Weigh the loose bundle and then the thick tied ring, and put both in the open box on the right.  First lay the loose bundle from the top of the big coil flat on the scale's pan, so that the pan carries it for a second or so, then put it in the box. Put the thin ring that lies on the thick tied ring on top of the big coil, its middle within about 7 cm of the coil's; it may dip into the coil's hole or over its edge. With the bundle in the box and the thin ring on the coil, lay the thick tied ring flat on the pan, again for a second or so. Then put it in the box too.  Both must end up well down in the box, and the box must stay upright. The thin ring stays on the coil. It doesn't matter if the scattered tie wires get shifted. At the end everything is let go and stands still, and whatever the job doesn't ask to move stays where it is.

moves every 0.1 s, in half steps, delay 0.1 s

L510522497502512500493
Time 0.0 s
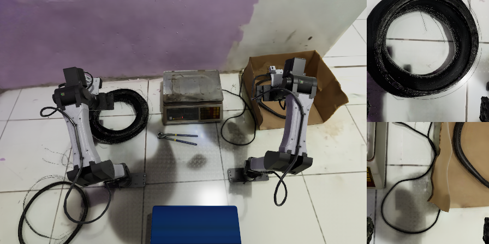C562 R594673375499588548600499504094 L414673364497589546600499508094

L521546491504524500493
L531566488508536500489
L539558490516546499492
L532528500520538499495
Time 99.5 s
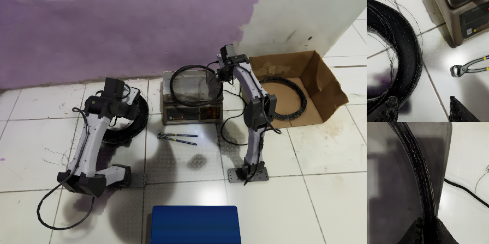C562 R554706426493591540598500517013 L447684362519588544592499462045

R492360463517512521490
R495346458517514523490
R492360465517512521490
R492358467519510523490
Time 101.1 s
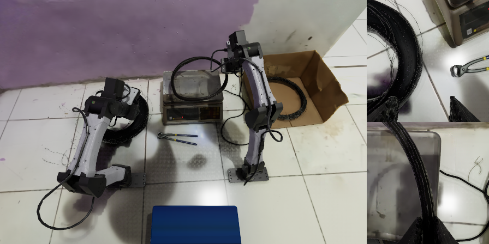C562 R555681419488588546599509508013 L447684362519588544592499462045

R496500502
R500508504
R500510506
R500510506
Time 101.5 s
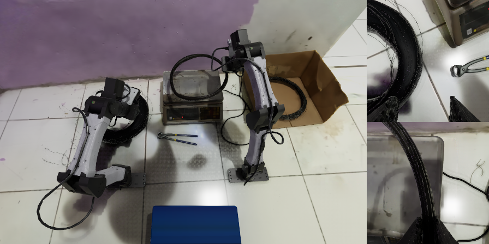C562 R555679418486587547599511508013 L447684362519588544592499462045

R500510506
R500510506
R502510506
R502510506
R500506506
R500504506
R500502508
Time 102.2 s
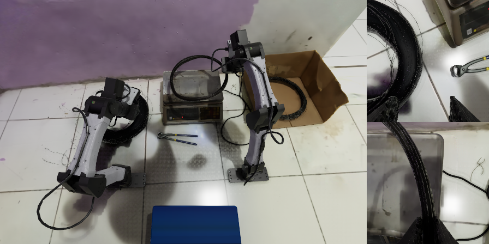C562 R555680418486588546599511508013 L447684362519588544592499462045

R500502506
R502500504
hold
hold
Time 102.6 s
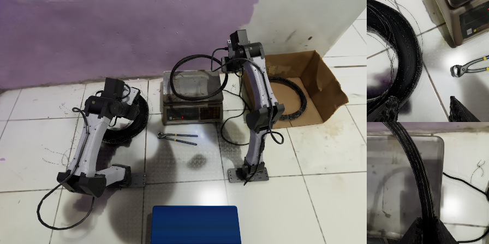C562 R555680418486587547599511509013 L447684362519588544592499462045

hold
R529502490500512500490
R556502475500522502490
R562496470502526502490
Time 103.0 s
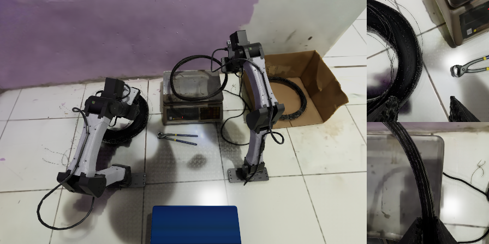C562 R555682418487588546599511508013 L447684362519588544592499462045

R580474467508532504490
R586458471516534505490
R590462467516536507490
R570470474512528505490
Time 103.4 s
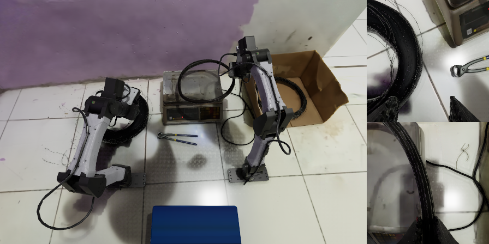C562 R567683412492589546599511496013 L447684362519588544592499462045

R570476476510528505490
R572482476508530504490
R584486469508534504490
R570482474508530504490
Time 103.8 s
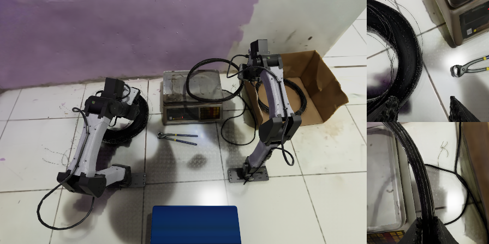C562 R578682408497588548598512484013 L447684362519588544592499462045

R570478474510530505490
R572478474512532505490
R584482469510536505490
R568482476508530504490
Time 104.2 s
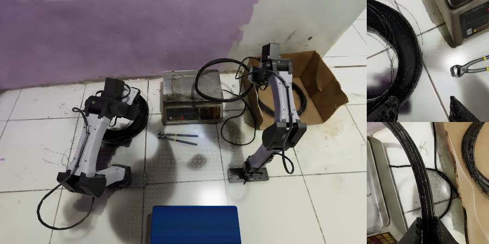C562 R589682403503587549595514471013 L447684362519588544592499462045

R567480478510530505490
R570484476510532505490
R582486471510536505490
R592484469512542505490
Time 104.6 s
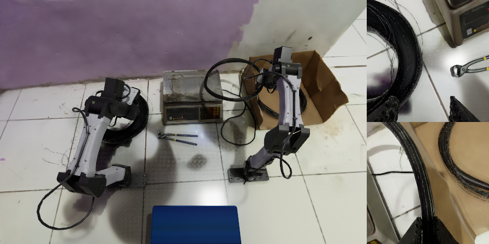C562 R600682399509586549589515458013 L447684362519588544592499462045

R592482473514542503490
R581480479514540503490
R583480479514540501490
R587482481514544501490
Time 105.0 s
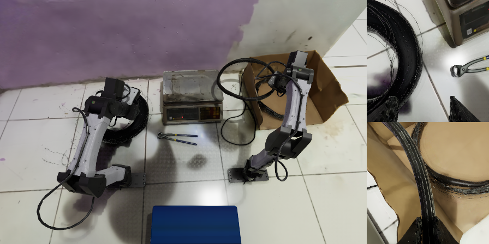C562 R614682395517586549580517442013 L447684362519588544592499462045

R577482483512540499490
R583480483514544499490
R589480485514548497490
R575482490512542497490
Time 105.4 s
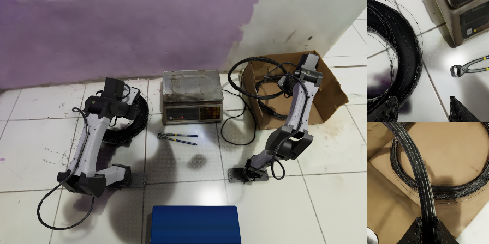C562 R625682391524585547568520429013 L447684362519588544592499462045

R585484493512544497490
R592486496512542497490
R596488498512542497490
R608488503512546495490
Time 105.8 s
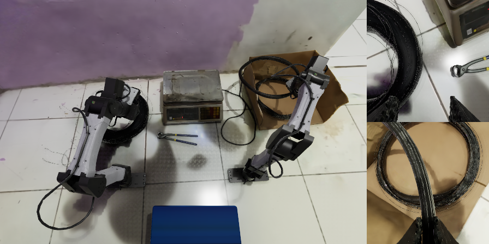C562 R635682388532584544555522419013 L447684362519588544592499462045

R614484507512546493490
R612480507515544491490
R608494507515544489490
R602512504515542489490
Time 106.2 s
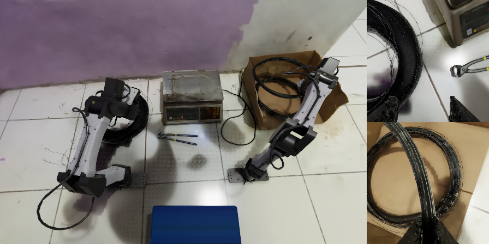C562 R649684386539584538539523411013 L447684362519588544592499462045

R586516505513536489490
R568544508511526491490
R552568507506520492490
R542582509506514492490
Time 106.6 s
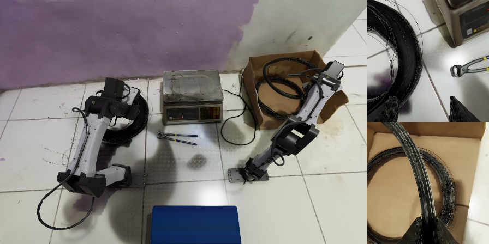C562 R657690385545582536528525407013 L447684362519588544592499462045

R538552506507512490490
R539538510511512487490
R541534517515512485490
R537554514513510485490
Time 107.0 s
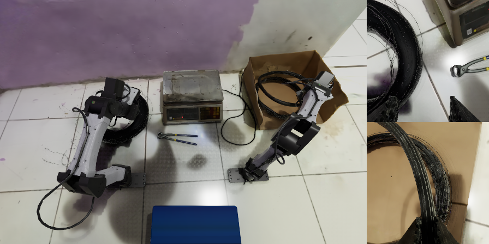C562 R657705385543584533527523406013 L447684363519588544592499462045

R533536510513510487490
R533536512513510487490
R533540514513510487490
R529554510509510489490
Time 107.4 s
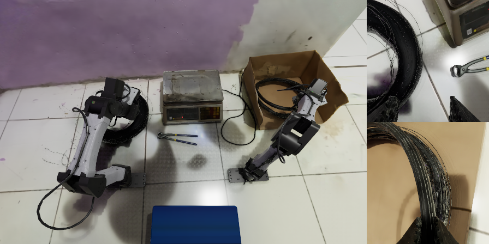C562 R658714385545582535526525407013 L447684363519588544592499462045

R524556503504508492490
R522560499498508494490
R520562495494508496490
R519564491492508496490
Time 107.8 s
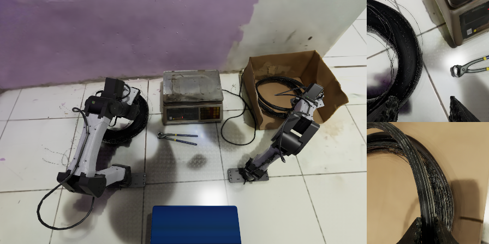C562 R659719387547579540527531409013 L447684363519588544592499462045

R517564489490508497490
R515566487488508499490
R513566485488508501490
R509566483486508501490
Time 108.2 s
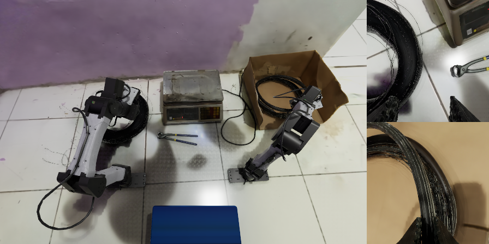C562 R661722389549576542527533409013 L447684363519588544592499462045

R507566478484508503490
R505566478484508503490
R505566478482508503490
R503562476482506503490
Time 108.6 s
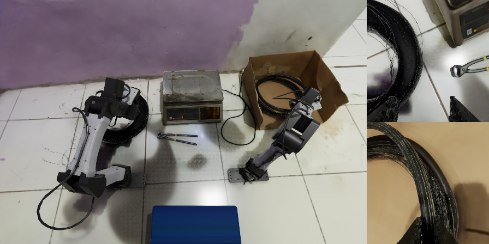C562 R661724389550575543526534410013 L447684363519588544592499462045

R505556476482506503490
R506554474480506503490
R504554474480506503490
R504552474480506503490
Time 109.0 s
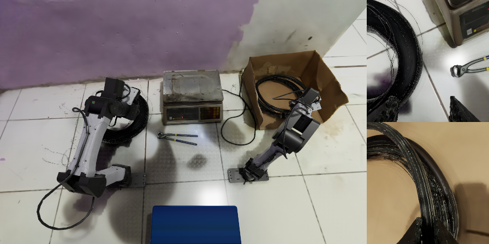C562 R662726389550575543526534410013 L447684363519588544592499462045

R502548474482504503490
R500536474482504503490
R498524474484504501490
R497518476486504501490
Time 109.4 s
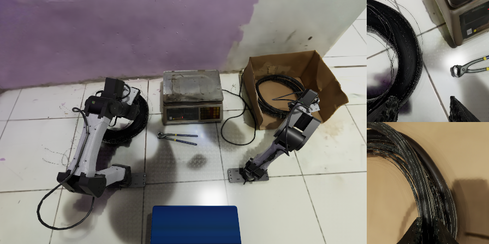C562 R662730389549577542525533409013 L447684363519588544592499462045

R497516476486504501490
R497514476486504501490
R495514480488502501490
R495512482490500501490
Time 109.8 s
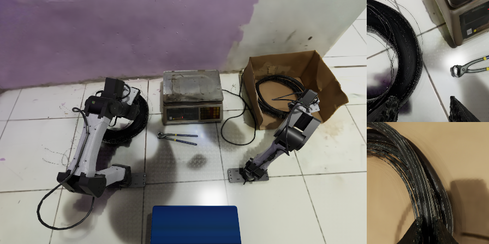C562 R662730388550577539524531408012 L447684363519588544592499462045

R495510488492500502490
R494508494
R494504500
R496502502
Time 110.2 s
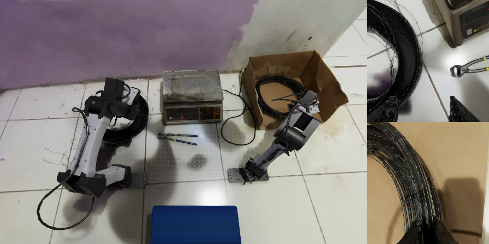C562 R662731386551579535523527406012 L447684363519588544592499462045

R498500504
R498500504
R498498506
R498498506
R498498506
R498498506
R498498506
R498498506
R498498506504498502532
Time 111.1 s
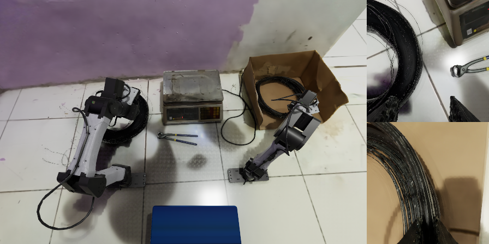C562 R662732385550579534523526406012 L447684363519588544592499462045

R498498504504498502532
R500498506504498502523
R500498506
R500498506
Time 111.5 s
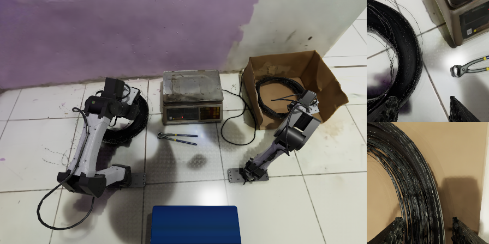C562 R662732385550579534523525406043 L447684363519588544592499462045

R500498506
R480468493
R461440478
R442404458
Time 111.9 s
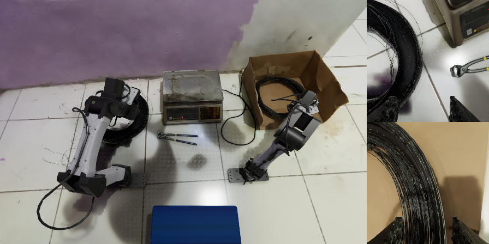C562 R661732385549580534524525406043 L447684363519588544592499462045

R431372450506502496500
R429372450506502498500
R429394446
R452438457496506504500
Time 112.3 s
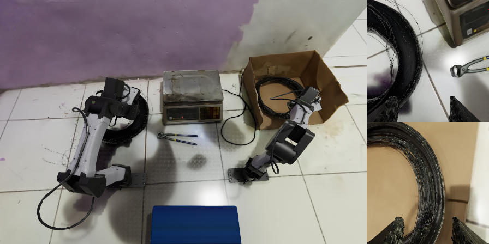C562 R651714379549578538526529408043 L447684363519588544592499462045

R476462472496508502500
R495472486500508498500
R503472490502508496500
R506468494504508492500
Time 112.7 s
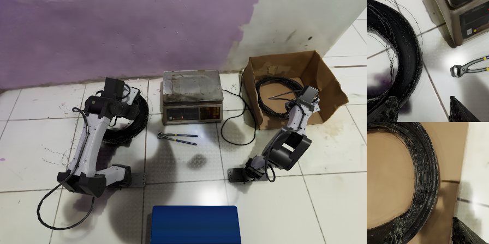C562 R646712375546581536526526407043 L447684363519588544592499462045

R508466496504508492500
R508466498506506492500
R508470500506504492500
R504482500504502496500
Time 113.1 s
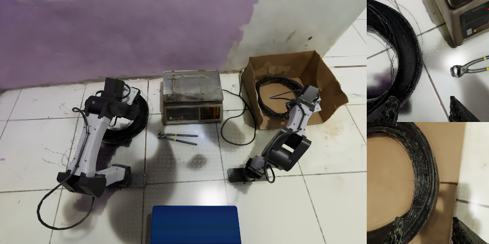C562 R646710375548580535524527407043 L447684363519588544592499462045

R502494500
hold
hold
hold
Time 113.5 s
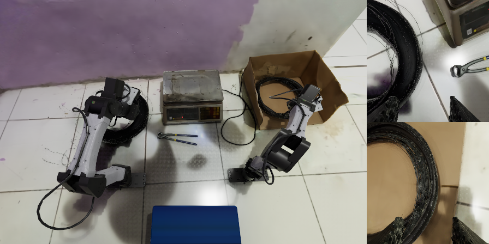C562 R647708375549579536524528407043 L447684363519588544592499462045

hold
hold
hold
hold
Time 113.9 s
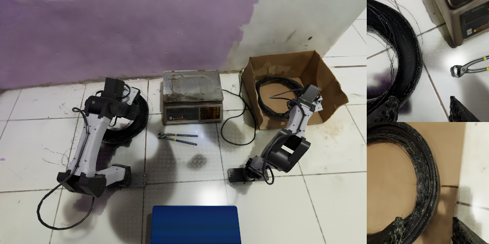C562 R647708375549579536524528407043 L447684363519588544592499462045

hold
hold
hold
hold
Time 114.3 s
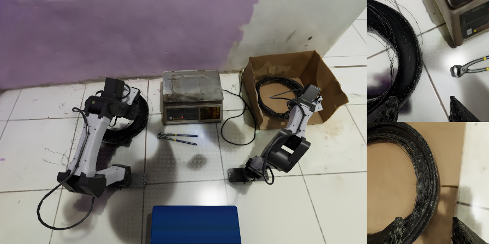C562 R647708375549579536524528407043 L447684363519588544592499462045

hold
hold
hold
hold
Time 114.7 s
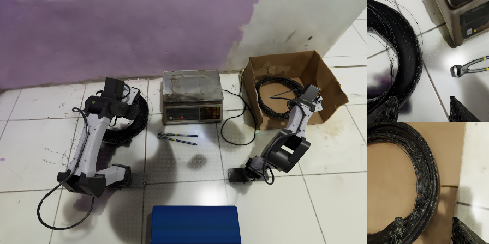C562 R647708375549579536524528407043 L447684363519588544592499462045

done
